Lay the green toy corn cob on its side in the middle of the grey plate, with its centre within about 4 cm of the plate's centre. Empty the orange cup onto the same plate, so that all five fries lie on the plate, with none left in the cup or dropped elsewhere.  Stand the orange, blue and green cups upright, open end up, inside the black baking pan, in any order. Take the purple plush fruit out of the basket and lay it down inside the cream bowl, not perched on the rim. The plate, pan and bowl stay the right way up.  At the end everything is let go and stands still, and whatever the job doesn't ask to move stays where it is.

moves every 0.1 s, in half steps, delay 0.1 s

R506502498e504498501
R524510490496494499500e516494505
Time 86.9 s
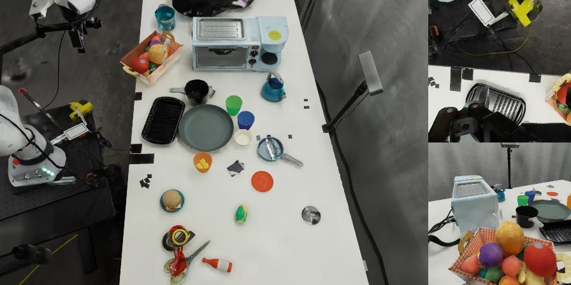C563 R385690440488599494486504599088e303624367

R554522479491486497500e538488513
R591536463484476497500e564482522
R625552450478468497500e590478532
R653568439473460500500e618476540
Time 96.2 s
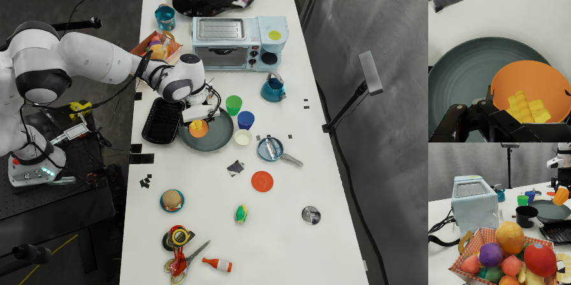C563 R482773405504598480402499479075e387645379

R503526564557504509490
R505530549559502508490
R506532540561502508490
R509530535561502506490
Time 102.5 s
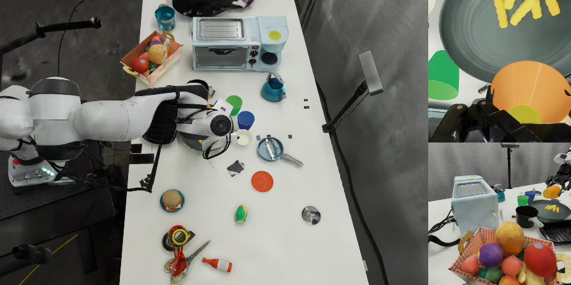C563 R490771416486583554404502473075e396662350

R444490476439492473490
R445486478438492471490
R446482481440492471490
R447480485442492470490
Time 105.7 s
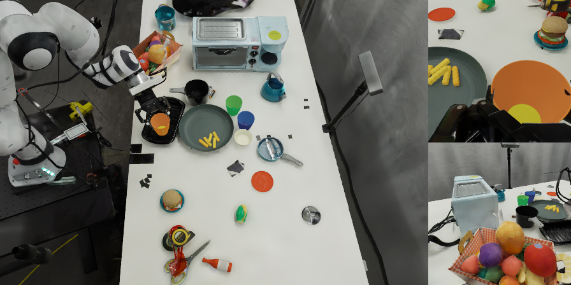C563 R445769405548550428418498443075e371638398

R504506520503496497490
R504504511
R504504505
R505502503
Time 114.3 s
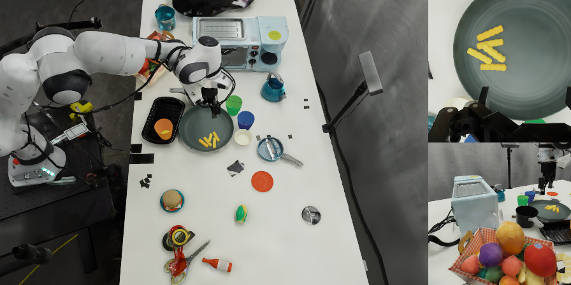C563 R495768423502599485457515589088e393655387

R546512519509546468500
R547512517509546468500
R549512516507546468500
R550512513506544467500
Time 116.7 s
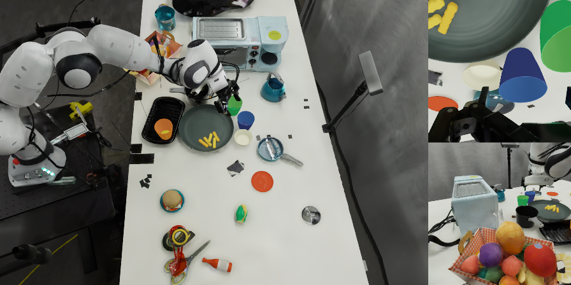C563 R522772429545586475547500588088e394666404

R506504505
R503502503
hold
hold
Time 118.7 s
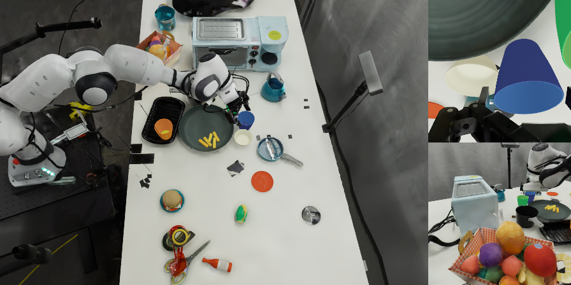C563 R534784424548584475547499588088e402684402

R509522495504500511500
R510520497504500511500
R506516498505498509500
R502512499505498509500
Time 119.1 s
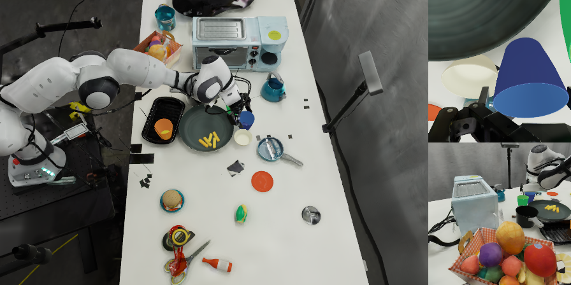C563 R536786423547585475547500588088e403687401

R498510501505500509500
R497506503505500509500
R497506503505500509500
R494506502505500509500
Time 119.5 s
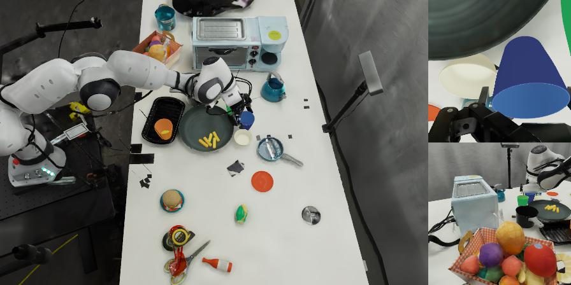C563 R537786423547585475547500588088e403689401

R496506499502498508500
R497504499
hold
hold
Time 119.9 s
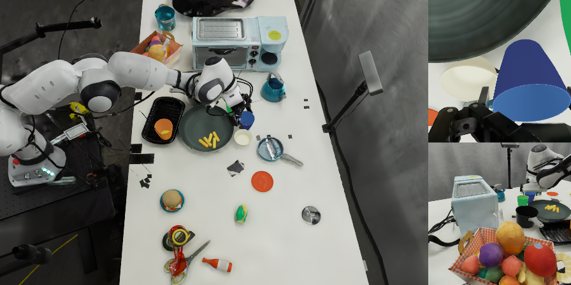C563 R536787423544587477547500588088e403690400

hold
hold
hold
hold
R500498500500500500460
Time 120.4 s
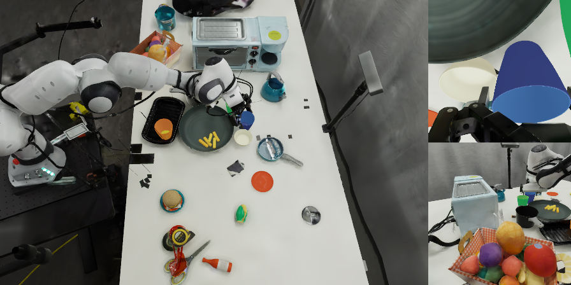C563 R536787423544587477547500588088e404690400

R500498500500500500460
R500500500500500500460
R497500499500500500460
R497500499500500500460
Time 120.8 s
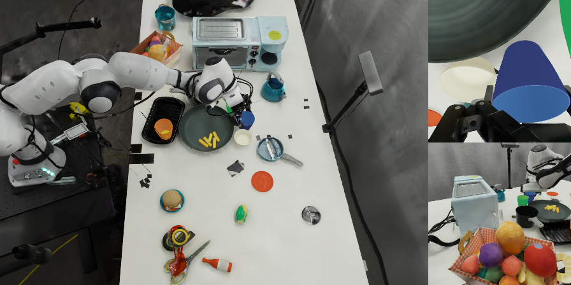C563 R536787423544587477547500588078e404690400

R497500499500500500460
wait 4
R497460499
R497420499
R494386500
R484366497
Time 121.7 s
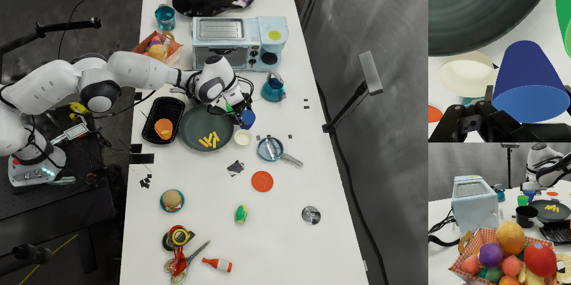C563 R537783423545586477546499589078e403688400

R463372497
R446386500
R421412502500502506490
R404434501498500507490
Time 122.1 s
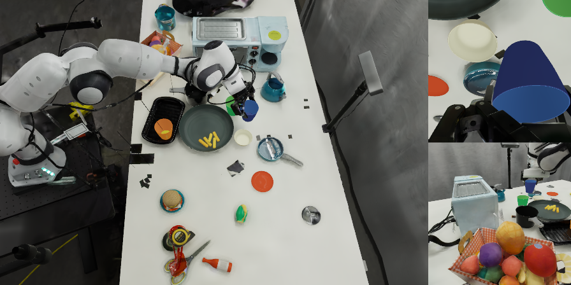C563 R537765424546586478546498589078e400675399

R389454500
R384466497
R381474494
R380480492
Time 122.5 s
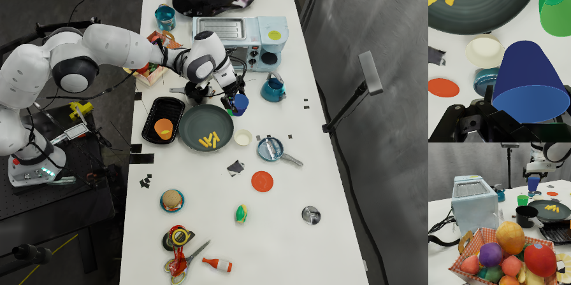C563 R525759426543588478546500589078e393662400

R380486492
R380486492
R381486494
R382484493502500493490
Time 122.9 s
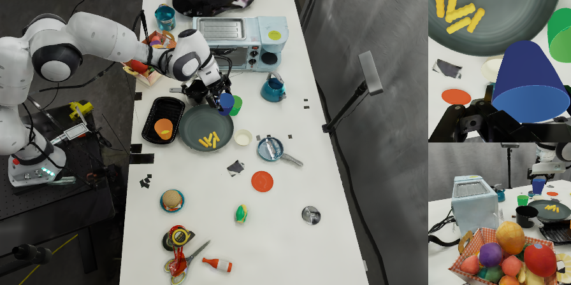C563 R510759426542588477546502589078e385651400

R383482495502500493490
R383482495503500495490
R384482497
R386482498503500495490
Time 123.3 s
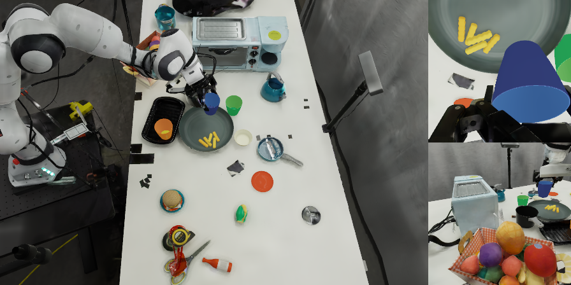C563 R495759427542588476546502589078e377642399

R387484500504498492490
R387484500504498492490
R387484500505498494490
R387484502505500494490
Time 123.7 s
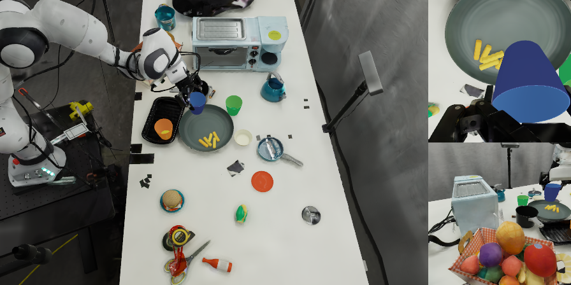C563 R480759427543587476545503589078e369636397

R390482503505500494490
R392484503505498494490
R392484503505498494490
R391484501505500496490
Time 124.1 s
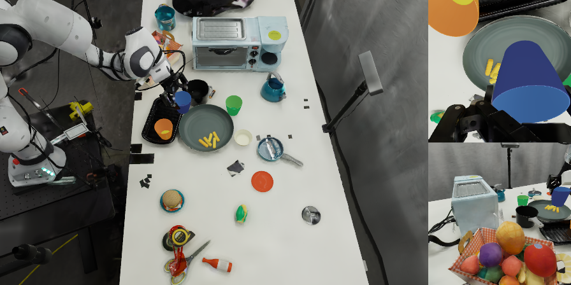C563 R465759428543587476544503590078e361630394

R393486500505500496490
R395486500505500494490
R424486499503500495490
R432494498503500495490
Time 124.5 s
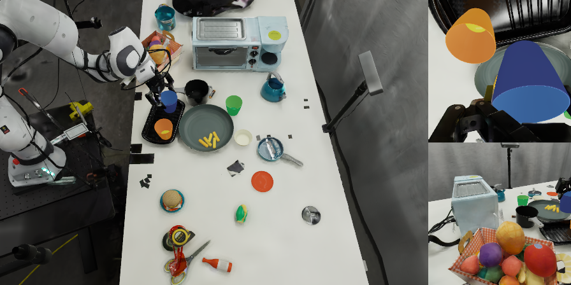C563 R451760429543588478544502590078e355627390

R442502497
R449506499500502494490
R456512501500502494490
R465512503502502493490
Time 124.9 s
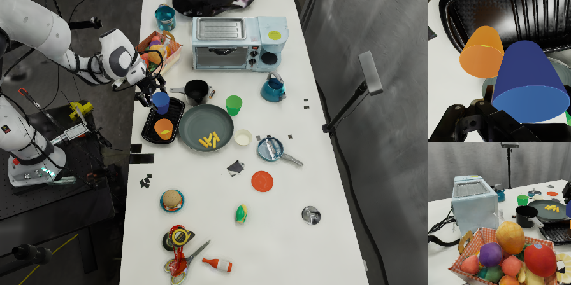C563 R443762429543588478544502590078e352625388

R474510504502500493490
R480508504503500495490
R483506505
R484508509503500495490
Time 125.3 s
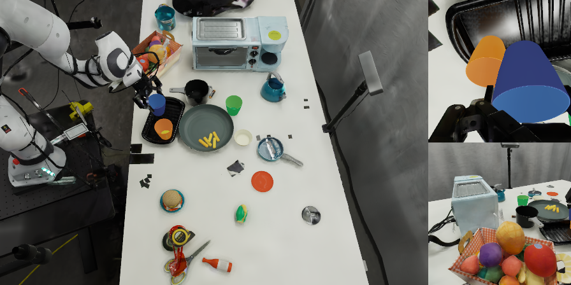C563 R439764428543587477544502590078e352625389

R484510509503500495490
R485512511505500494490
R490508509505500494490
R495506510505500494490
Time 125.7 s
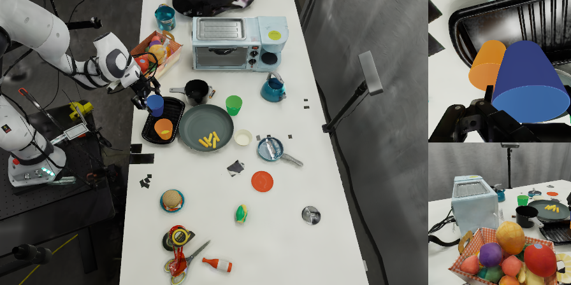C563 R437766428543587477544502590078e352625389

R497502511
R498502513
R498502513
R498502513
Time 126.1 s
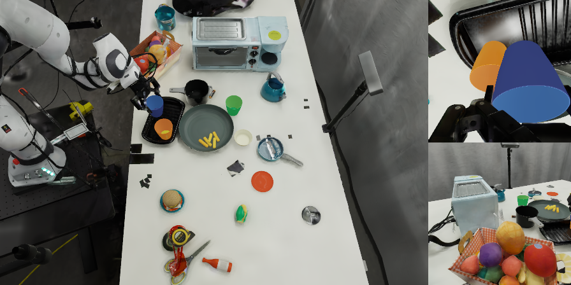C563 R437766428544587477545502589078e352625389

R497502511
R498502507
R499502503
hold
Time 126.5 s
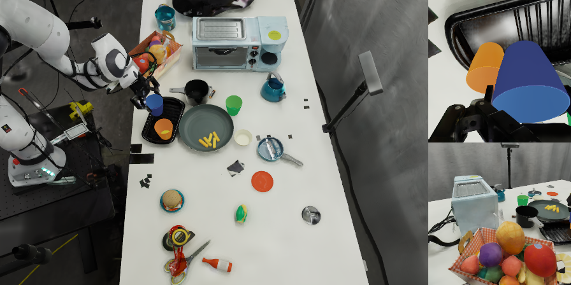C563 R437766430545587478544500590078e352625389

hold
hold
hold
R499524498
R497550499
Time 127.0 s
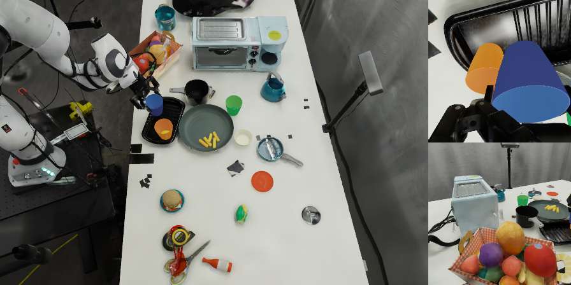C563 R437766430545587478544499590078e352625389

R497568499
R499574498
R504566501
R512544505
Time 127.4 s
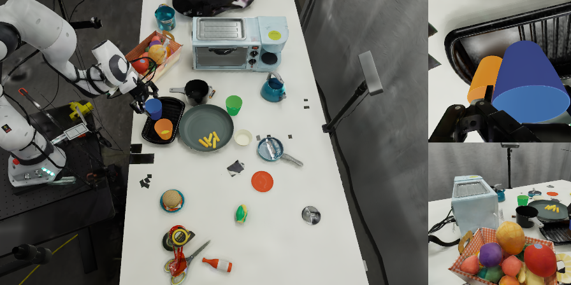C563 R434775429545587479544499590078e356628394

R517532507
R517526507
R517522507
R514522506
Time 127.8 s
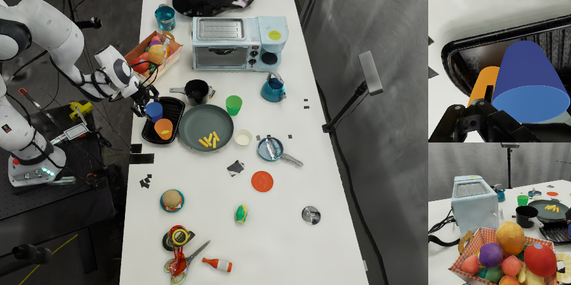C563 R434781429544587478544500590078e359631398

R514522506
R514522506
R513520507
R513516507
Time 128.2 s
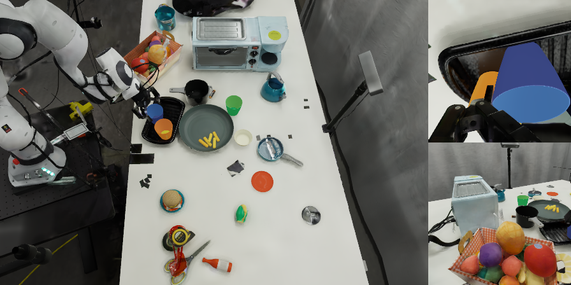C563 R434784429544587478544500590078e361632400

R513510507
R513506507
R513502507
R513500507
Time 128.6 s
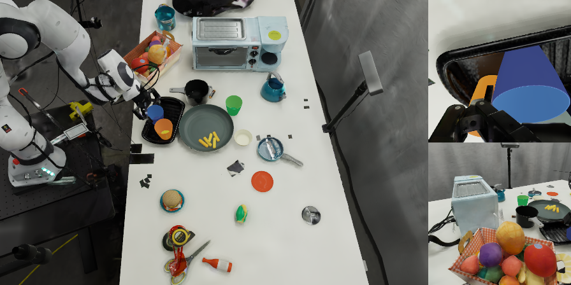C563 R435786429544587478544500590078e362633401

R513500507
R510500505
R510500505
R505500503
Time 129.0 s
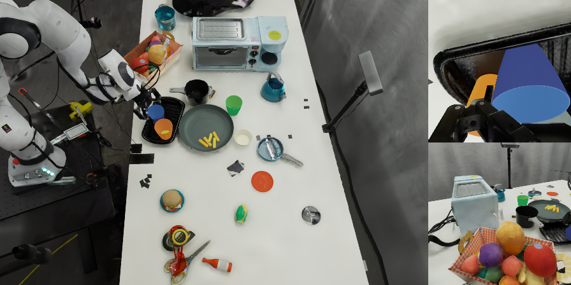C563 R436786429545587478544499590078e362634402

hold
hold
hold
hold
R500500500500500500514
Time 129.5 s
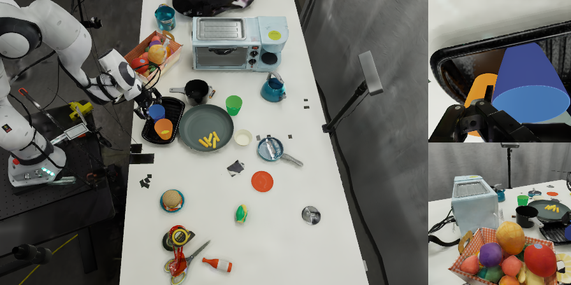C563 R436786430545587478544499590078e363634402

R500500500500500500510
R500500500500500500510
R500500500500500500505
hold
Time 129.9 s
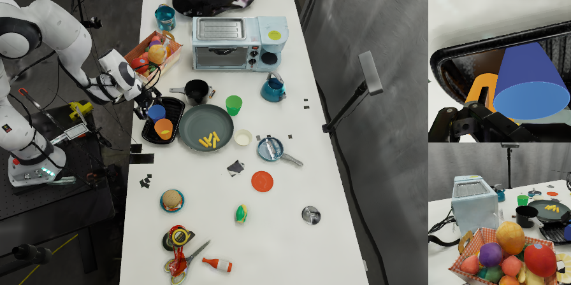C563 R436786430545587478544499590088e362634402

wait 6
R491472505
R480444509
R480416510499498503500
R477394505
R492394496495492504500
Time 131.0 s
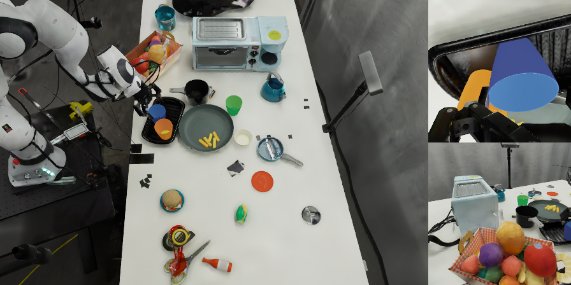C563 R436781433546587480544498590088e360632400

R505404488495488504500
R529432485495482504500
R547458483494478506500
R565478486494474508500
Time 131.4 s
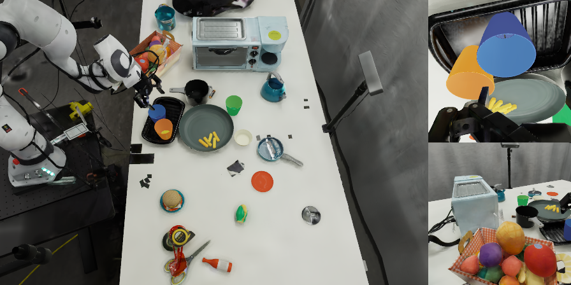C563 R440768435548586483537497593088e355627393

R578490494497470509500
R587498502497470509500
R592504506497468509500
R593508510497468509500
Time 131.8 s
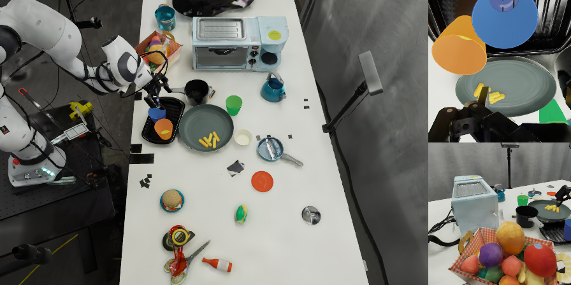C563 R451765434547587489524499597088e358628392

R594508512498468507500
R595510514498468507500
R595508516498466507500
R596508518498466507500
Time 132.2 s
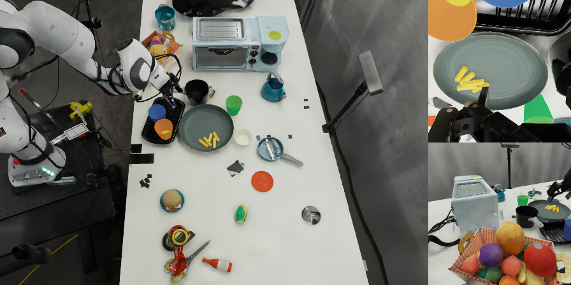C563 R464765435547588496508500600088e365632393

R596508518500466506500
R596506518501466508500
R598506517501466508500
R598506517501466508500
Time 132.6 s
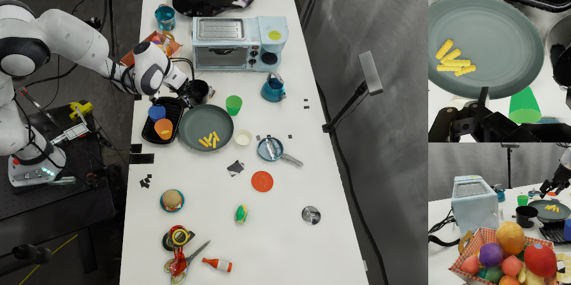C563 R478765437544590503492501600088e374637391

R597506515500466506500
R597508515500468506500
R595510516499470509500
R569510514499480509500
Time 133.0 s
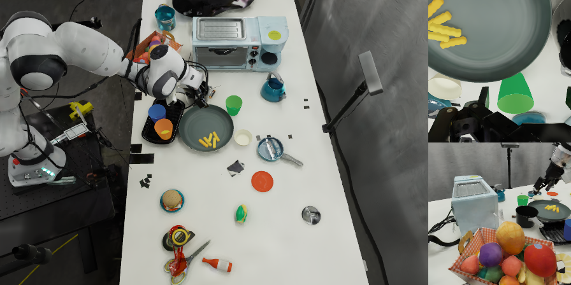C563 R491765438543590510475501597088e383643387

R563514514501484508500
R555516514501488508500
R552516513501488508500
R538512509501492508500
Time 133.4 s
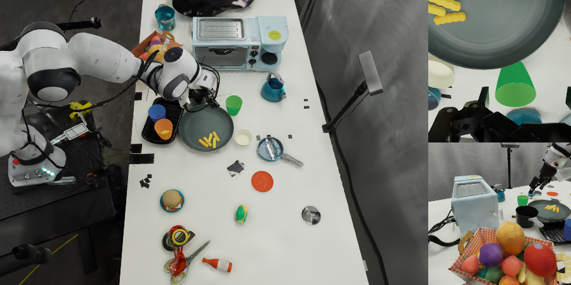C563 R501766439541590513468501595088e389649384

R534512508500494506500
R527512506500496506500
R525510507500498506500
R523510505501498508500
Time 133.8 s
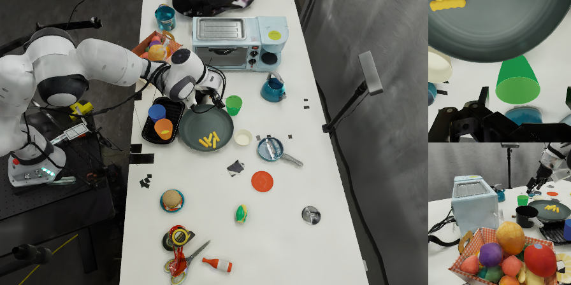C563 R506768440541590514466501594088e393653383

R521508506501498508500
R518508505501498508500
R518508505500498506500
R516508503500498506500
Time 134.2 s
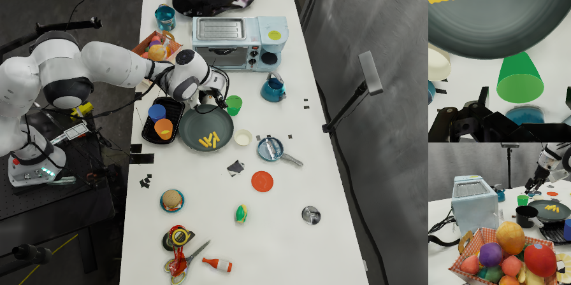C563 R509770441541590514466501594088e395656384

R511506503500498506500
R505502503501498508500
R501500502501498508500
R499498503501498508500
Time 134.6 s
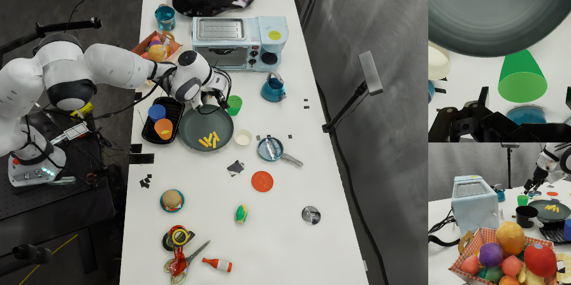C563 R511771441541590514466501594088e396658384

R498498501501498508500
R498498501501498508500
R498498501500498506500
hold
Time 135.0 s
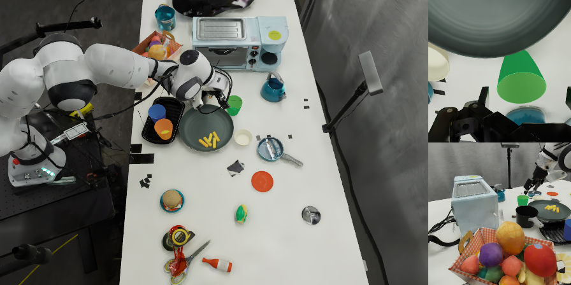C563 R511771441539591514466500594088e396658384

hold
hold
hold
hold
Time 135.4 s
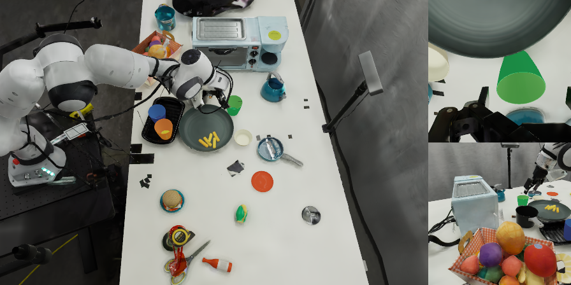C563 R511771441537592514465500594088e397659383

hold
R517520507
R533542513
R543558518
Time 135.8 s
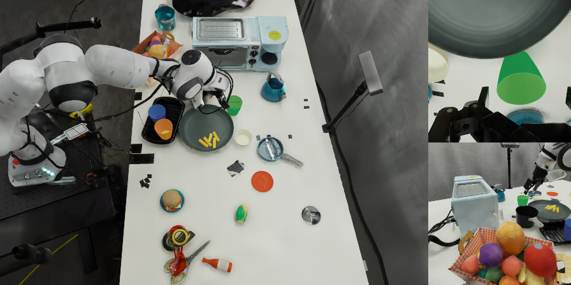C563 R511772441537592514465499594088e397660383

R547564523
R545560523
R535540518
R532530515
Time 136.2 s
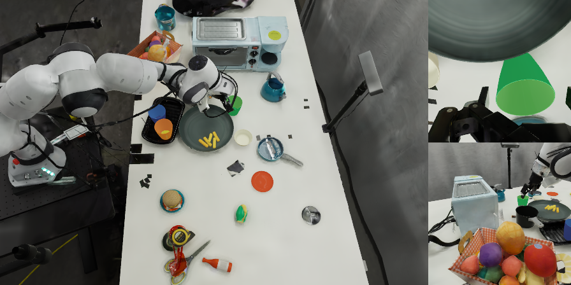C563 R516780443536592515465498594088e401668385

R529522512
R528518510
R524518509
R521518508
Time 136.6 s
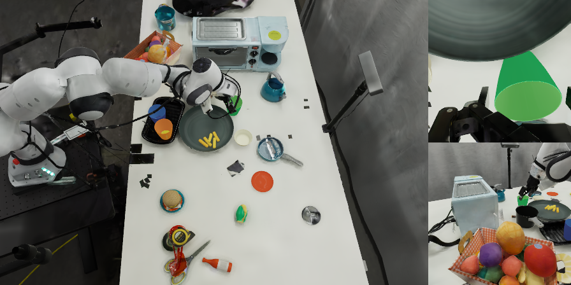C563 R519784445536592516465498594088e403674386

R519518509
R519518509
R519516509
R515510508
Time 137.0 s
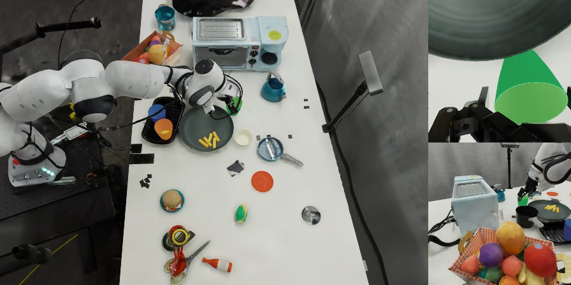C563 R521786445536592516465498594088e405678387

R510506505
R508502504
R505500503
R505500503
